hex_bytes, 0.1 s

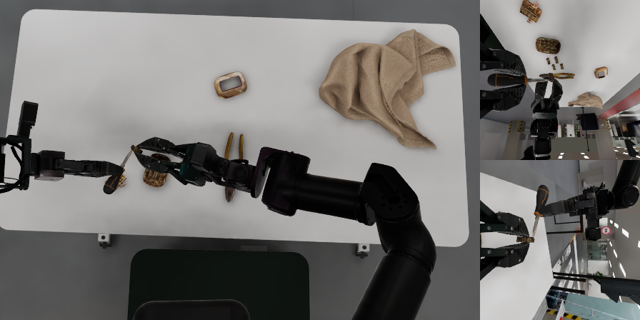R -220 1132 248, -93 23 29, 30 3 95, 11. L -268 1108 197, 85 52 2, 52 -85 -5, 18. Camera 1291, 0 98 20, 100 0 0

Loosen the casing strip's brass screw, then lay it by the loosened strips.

806803801800800800FFF8037F580273F8157A6FFF
